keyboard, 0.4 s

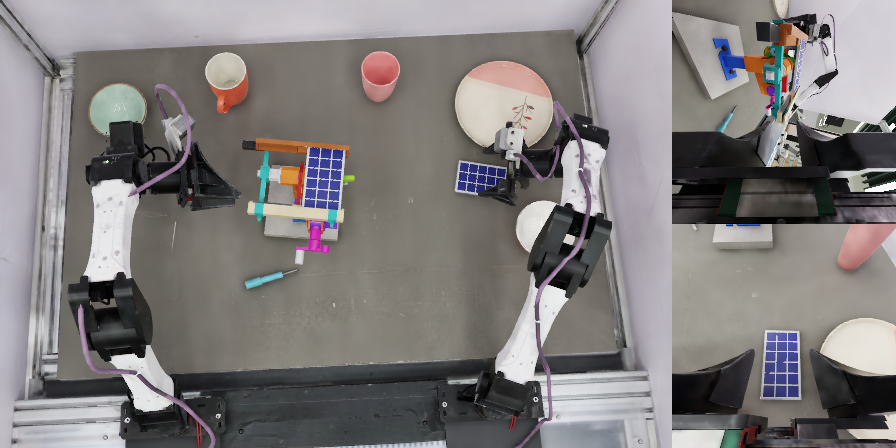R 301 1388 481, -88 45 14, 15 -1 99, 85. L -192 1225 382, 93 33 14, 33 -94 2, 40. Camera 1441, 0 97 26, 100 0 0

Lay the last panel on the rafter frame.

R> a3 f15 w1 i1 e1
